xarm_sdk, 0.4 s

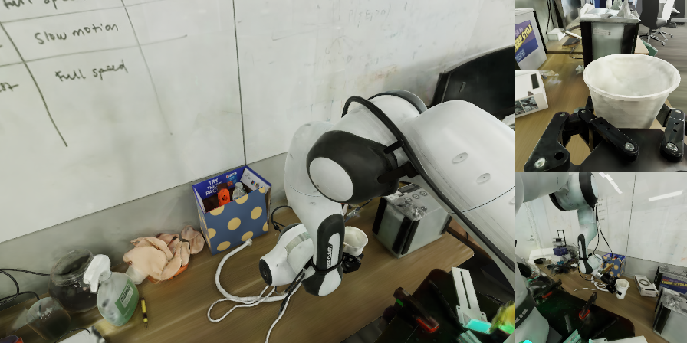R 421 -197 136, -14 -94 -32, -99 15 0, 80. Camera 117 398 902, 64 -48 -59, -62 -78 -4
arm.set_servo_cartesian([421.3, -196.9, 136.5, -179.5, -71.2, -99.2])
arm.set_gripper_position(771)

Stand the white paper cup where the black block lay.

arm.set_servo_cartesian([420.9, -199.9, 61.5, -180.5, -71.9, -99.3])
arm.set_gripper_position(773)
